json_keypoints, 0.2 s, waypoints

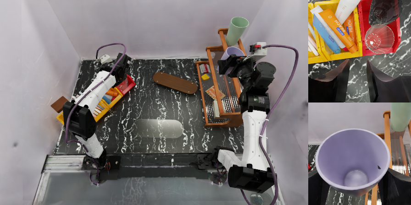R 345 -306 399, 99 17 -4, 16 -97 -17, 72. L 402 240 199, 55 49 -68, 70 -71 6, 26. Camera -176 2 947, 50 2 -86, 0 -100 -2
{"right": {"points": [227.0, -326.5, 403.7, 337.9, -261.6, 407.2, 352.6, -351.2, 391.2]}, "left": {"points": [335.4, 181.2, 279.7, 417.9, 223.5, 200.1, 385.9, 256.0, 197.4]}}

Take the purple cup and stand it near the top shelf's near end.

{"right": {"points": [207.3, -354.2, 403.4, 327.9, -332.1, 401.7, 326.4, -383.2, 397.7]}, "left": {"points": [334.3, 214.3, 241.6, 405.4, 285.5, 172.2, 365.5, 309.3, 171.4]}}
